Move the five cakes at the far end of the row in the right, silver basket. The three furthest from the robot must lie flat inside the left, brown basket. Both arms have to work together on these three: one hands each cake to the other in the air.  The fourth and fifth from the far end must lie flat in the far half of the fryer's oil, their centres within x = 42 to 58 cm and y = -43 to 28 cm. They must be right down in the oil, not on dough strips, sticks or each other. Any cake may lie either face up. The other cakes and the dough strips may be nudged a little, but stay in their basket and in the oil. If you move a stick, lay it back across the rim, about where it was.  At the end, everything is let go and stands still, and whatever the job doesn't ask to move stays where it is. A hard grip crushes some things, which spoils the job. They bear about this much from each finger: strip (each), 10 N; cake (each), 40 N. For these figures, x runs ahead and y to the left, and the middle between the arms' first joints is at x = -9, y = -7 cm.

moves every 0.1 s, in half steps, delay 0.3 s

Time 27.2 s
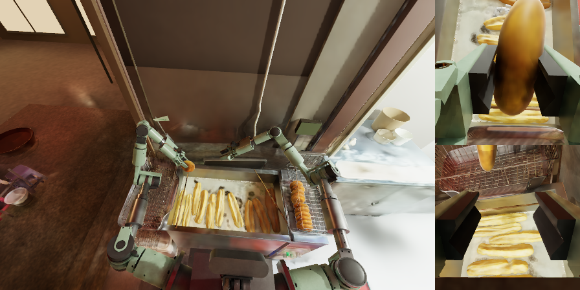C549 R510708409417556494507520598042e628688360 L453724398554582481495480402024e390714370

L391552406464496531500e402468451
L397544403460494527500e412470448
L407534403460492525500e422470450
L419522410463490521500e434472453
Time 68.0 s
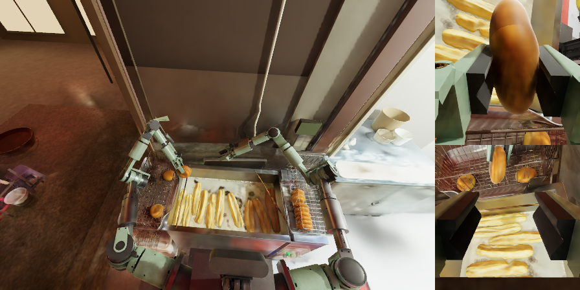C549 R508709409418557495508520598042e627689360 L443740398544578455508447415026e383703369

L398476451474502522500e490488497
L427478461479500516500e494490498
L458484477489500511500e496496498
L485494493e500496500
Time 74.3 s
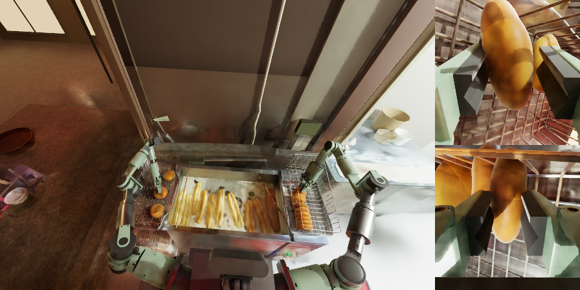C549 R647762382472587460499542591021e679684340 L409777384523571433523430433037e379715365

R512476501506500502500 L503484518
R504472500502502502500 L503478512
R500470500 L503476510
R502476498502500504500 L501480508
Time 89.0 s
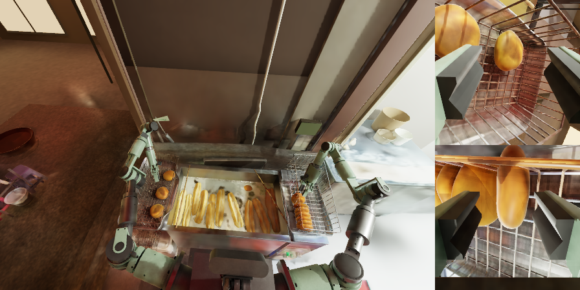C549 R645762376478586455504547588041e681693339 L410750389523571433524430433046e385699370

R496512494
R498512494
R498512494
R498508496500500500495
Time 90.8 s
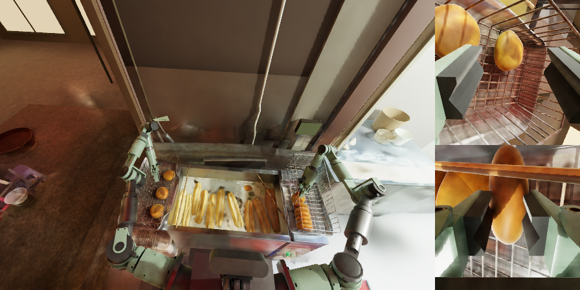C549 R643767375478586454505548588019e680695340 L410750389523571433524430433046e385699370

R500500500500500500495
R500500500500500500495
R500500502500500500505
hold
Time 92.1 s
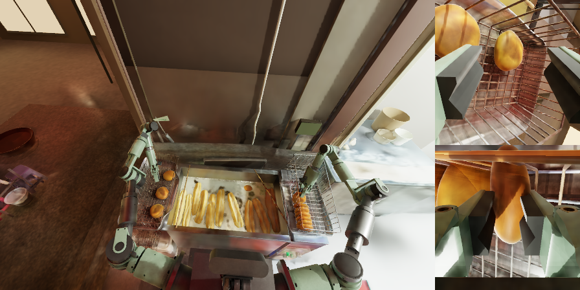C549 R646765375479588457505545589018e683694338 L410750389523571433524430433046e385699370

R518478503508500499500
R510474501504502502500
R504472500502502504500
R502472500502502504500
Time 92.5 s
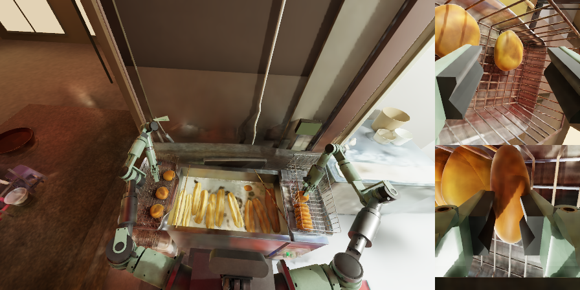C549 R650761376479590463505539592018e687691334 L410750389523571433524430433046e385699370

R502478498
R502478498500502502500
R500474500500502504500
R500472498502502504500
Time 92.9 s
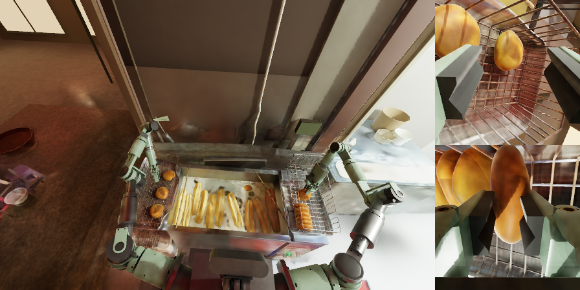C549 R650756376476590465505538593018e689688332 L410750389523571433524430433046e385699370

R502478498
R502478498500502504500
R500474498500502506500
R502472500502502504500
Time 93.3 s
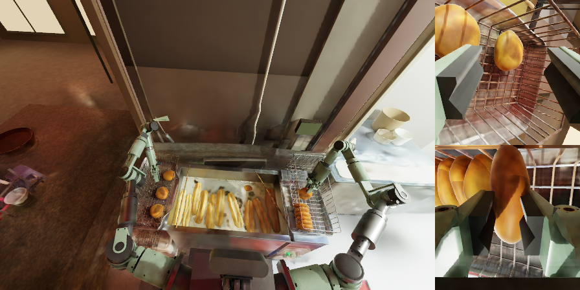C549 R650751376474590466505536593018e690686331 L410750389523571433524430433046e385699370

R502478500
R502478498500502502500
R500474498500502504500
R502472498502502504500
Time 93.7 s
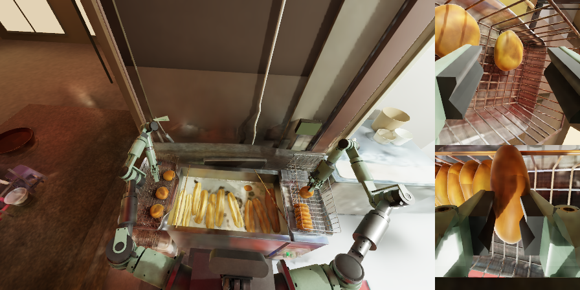C549 R651746376471590468505535593018e691685330 L410750389523571433524430433046e385699370

R502480498
R502478498500502504500
R500474500502502504500
R500472500502502504500
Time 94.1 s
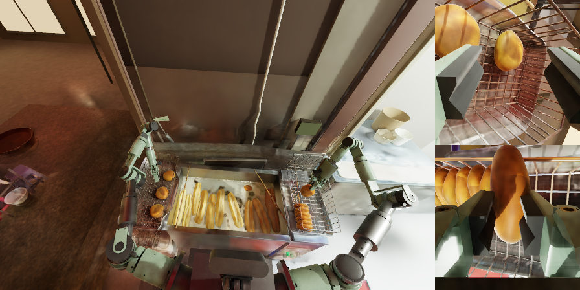C549 R651741376468590469505534594018e691683329 L410750389523571433524430433046e385699370

R502478498
R502478498500502502500
R500474498502502504500
R502472498502502504500
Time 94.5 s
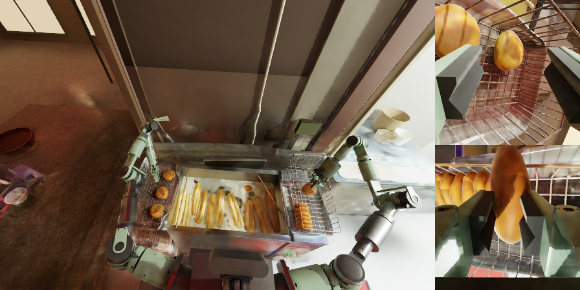C549 R651736376465589470505533594018e692681328 L410750389523571433524430433046e385699370

R502478498
R500490500
hold
hold
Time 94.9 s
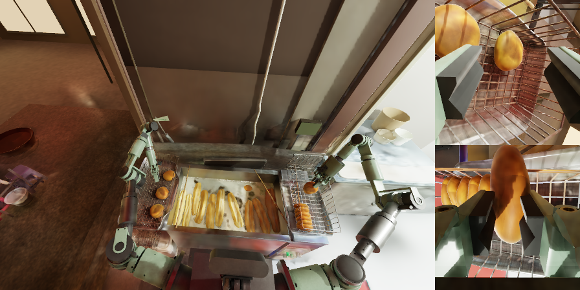C549 R651731375463589472505532595018e692680327 L410750389523571433524430433046e385699370

hold
R490502503e496502504
R465508517500500496500e481502519
R430514533501500488500e459500543
R393516546505498482500e436496561
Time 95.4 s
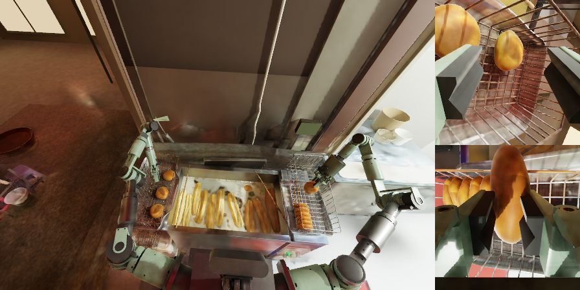C549 R651730376463589472506532594018e690679329 L410750389523571433524430433046e385699370

R363516552509496479500e415492572
R341514552512494477500e395486576
R323508547518494475500e379478573
R310502536524494474500e366472566
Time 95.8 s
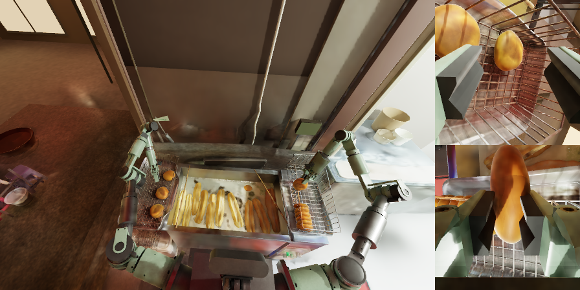C549 R630734385474593475510528595018e678678339 L410750389523571433524430433046e385699370

R305498522528494478500e361466552
R308494510531494482500e362464538
R321490497531494486500e367462524
R343490486529494490500e382466511
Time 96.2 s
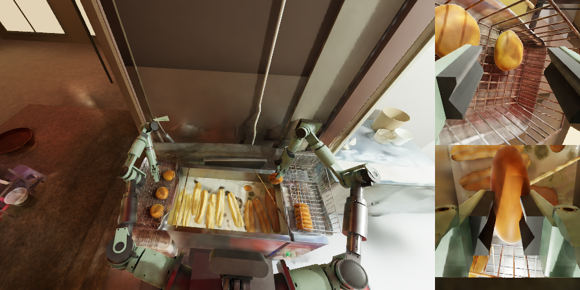C549 R595735393491599488512513598017e656674352 L410750389523571433524430433046e385699370

R368492480526492494500e400472503
R402494481520494497500e426478497
R443496486512496499500e456488497
R480498495e484496499
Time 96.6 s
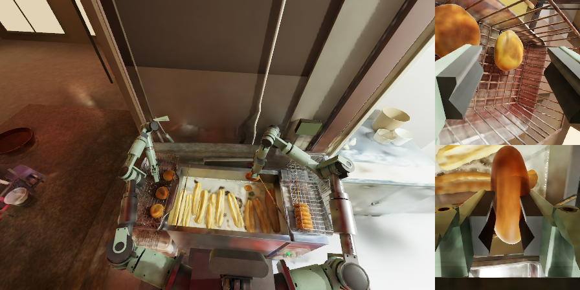C549 R555733391500599512508488599017e628667357 L410750389523571433524430433046e385699370

hold
hold
hold
hold
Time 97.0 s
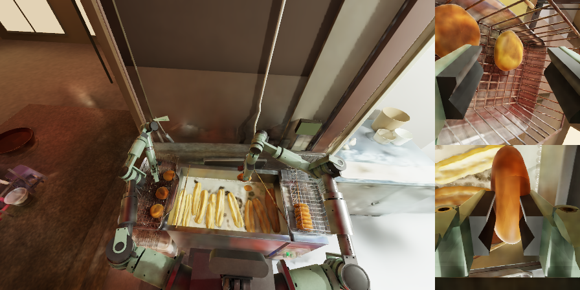C549 R548733389501598518506482598017e620665357 L410750389523571433524430433046e385699370

R503516508502504498500e494506500
R504558530508512493500e484522505
R510610557517520487500e473542510
R520654577525524484500e463560513
R524678584533520484500e457574511
R526688582539512483500e452584508
R515682573541502487500e448590502
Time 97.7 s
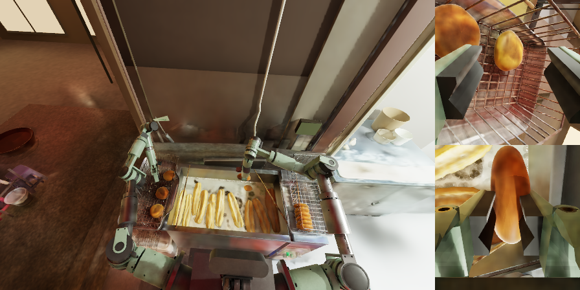C549 R551754401512595529519469593017e615673358 L410750389523571433524430433046e385699370

R500670556541490491500e448590498
R482656533536480495500e451586492
R465636515528472500500e457576489
R458610497518472503500e465562487
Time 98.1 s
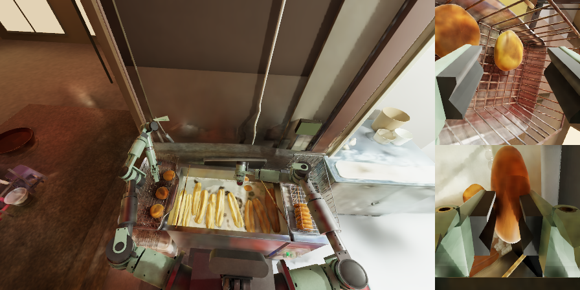C549 R554792418521580556519440578017e606690359 L410750389523571433524430433046e385699370

R463582487510476503500e475546490
R473548488506484504500e485526493
R489518493502494500500e494510496
hold
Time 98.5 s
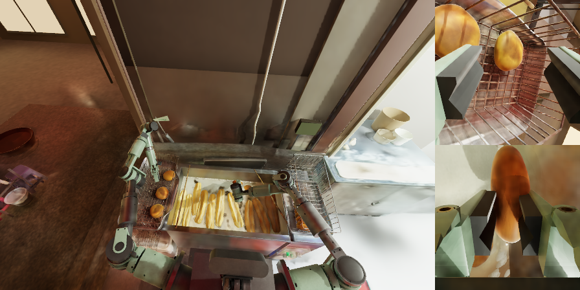C549 R547817419507570571507429570016e598704357 L410750389523571433524430433046e385699370

hold
hold
hold
R500508504
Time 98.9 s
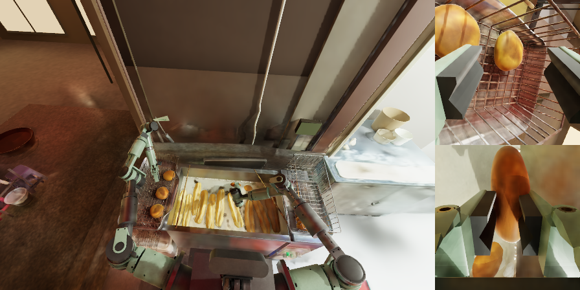C549 R546819418506570572505428569016e597707356 L410750389523571433524430433046e385699370

R501516508
R501518510
R501518508
R501518508e510526497
R501518510e512526497
R502514506
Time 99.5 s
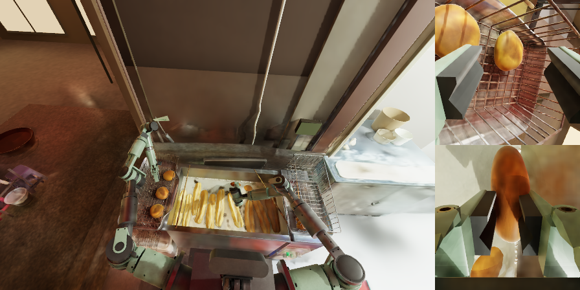C549 R546822420506569572505428569016e596709356 L410750389523571433524430433046e385699370

R500510504
R500508502
R500508502
R500506502500500500514e510512499
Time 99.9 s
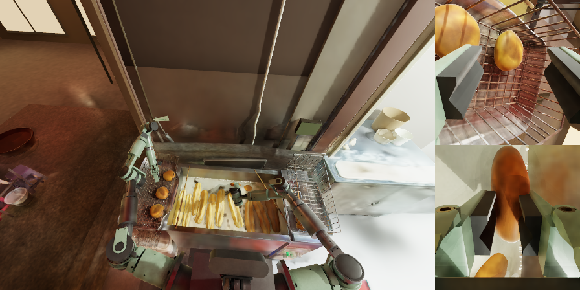C549 R546825422506569572505428569016e597713355 L410750389523571433524430433046e385699370

R500502500500500502513e510508501
R502502500500500500510
hold
hold
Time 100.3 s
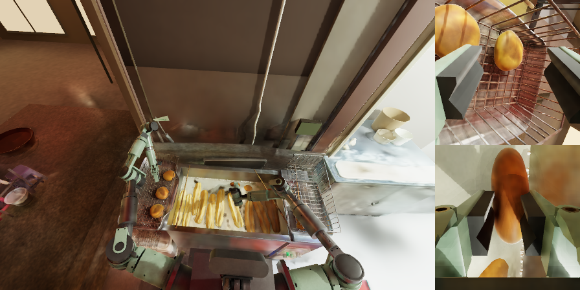C549 R545827422505569572505428569027e597715354 L410750389523571433524430433046e385699370

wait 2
R500500500500500500508
R500500500500500500508
R499490492500500500513
R499482484500500500509
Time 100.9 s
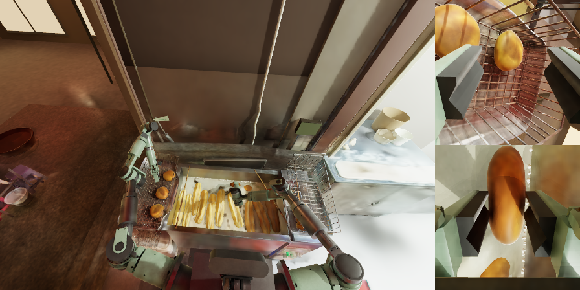C549 R546827422506569572505428569030e598715355 L410750389523571433524430433046e385699370

R501480486500500500506e514492505
R501478486e516494505
R499478484
R499480482
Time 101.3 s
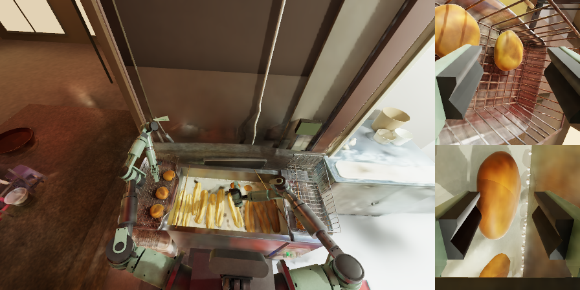C549 R545824419505569572505428569042e598713355 L410750389523571433524430433046e385699370

R499488492
hold
hold
hold
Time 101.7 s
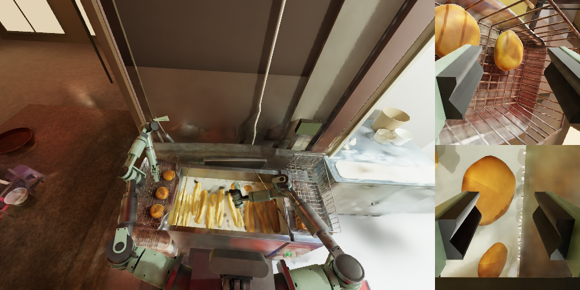C549 R545820416505569572504428569042e600711356 L410750389523571433524430433046e385699370

hold
R500488494e504492504
R495454482496504502500e511470507
R490412467492506505500e519442513
R488376451490506505500e525422514
R491352438490504503500e529410512
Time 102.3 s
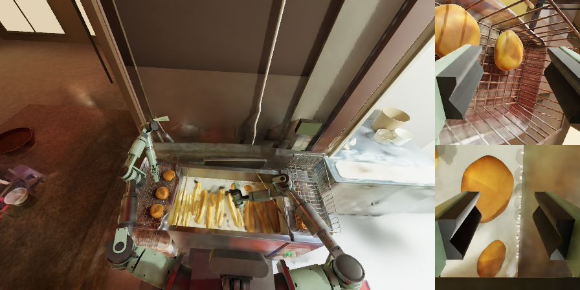C549 R545816414506571571506429570042e602707357 L410750389523571433524430433046e385699370

R493346432492498501500e529408508
R497354436494494498500e526414502
R506382449496494498500e522430498
R508428467e514458499
